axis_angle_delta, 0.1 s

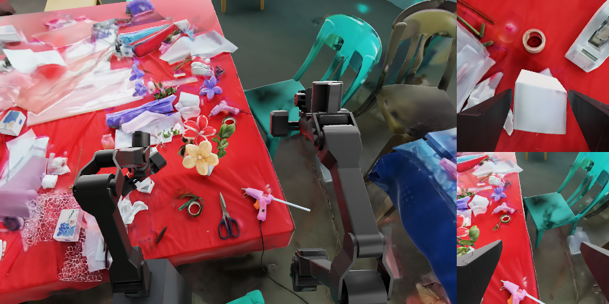R 352 -226 409, 78 2 -63, 1 -100 -1, 86. L 366 292 76, 23 28 -93, 70 -71 -4, 61. Camera -134 -24 975, 56 -1 -83, -3 -100 -1

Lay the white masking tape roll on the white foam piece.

right position: 0.0 0.0 0.0; rotation: -0.75 -0.25 0.61 0.1; gripper: 8.6
left position: -0.2 -0.2 1.0; rotation: 0.81 0.54 -0.24 0.2; gripper: 6.1
